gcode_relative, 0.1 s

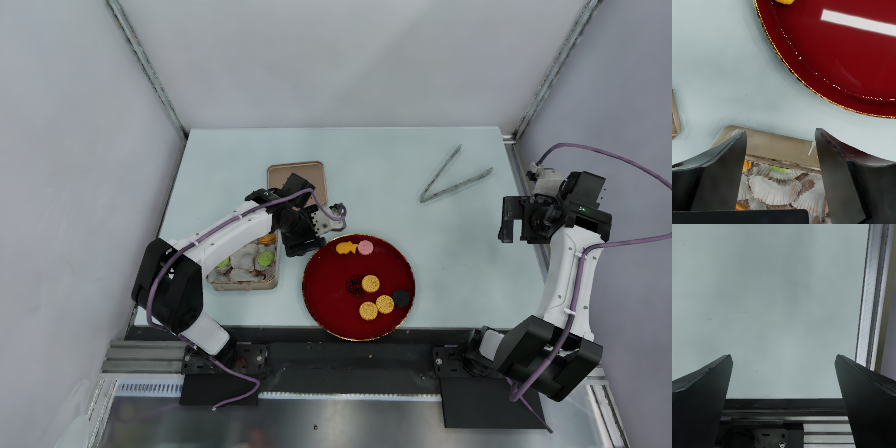R 254 -399 201, 56 0 -83, 1 -100 0, 85. L 280 125 106, 20 -31 -93, -97 -22 -13, 58. Camera -169 6 959, 51 3 -86, 2 -100 -2

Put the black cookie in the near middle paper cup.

T2 G91 G1 X-5.9 Y-13.5 Z-1.4 A-0.1 B0.4 C-0.2 S57.1
